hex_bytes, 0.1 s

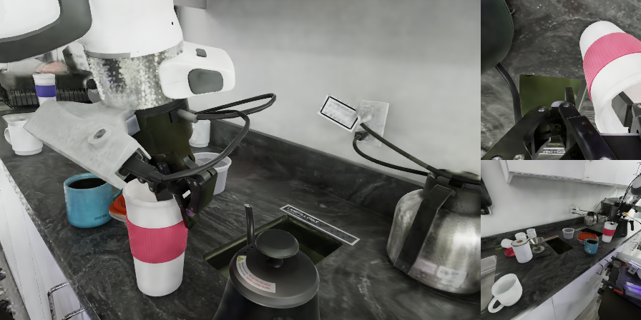R -68 209 364, 12 95 28, -80 -8 60, 44. Camera 351, 2 34 94, 100 -6 0

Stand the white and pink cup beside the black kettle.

80080080080080080080A
